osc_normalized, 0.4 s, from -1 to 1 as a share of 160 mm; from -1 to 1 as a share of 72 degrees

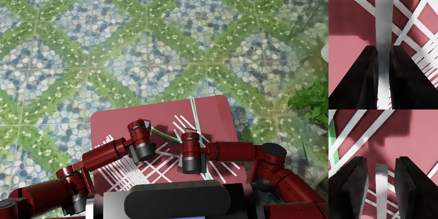R 274 -73 86, 0 0 -100, -96 27 0, 23. L 321 95 81, 0 0 -100, -97 26 0, 9. Camera 13 19 1246, 38 -2 -93, -6 -100 -1

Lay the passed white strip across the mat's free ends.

[0.000, -0.001, 0.072, 0.000, 0.000, 0.000, 0.44, 0.000, 0.000, 0.000, 0.000, 0.000, 0.000, 1.00]
